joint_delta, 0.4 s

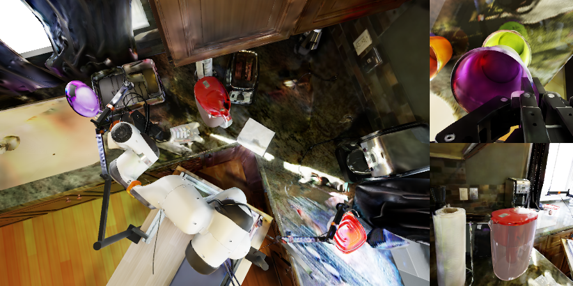R joints 58 -23 22 -145 10 131 -97, 70 443 192, 2 13 -99, -18 -98 -13, 6. Camera 37 39 1354, 18 10 -98, 50 -86 1

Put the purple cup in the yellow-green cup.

R496534506469494563507494
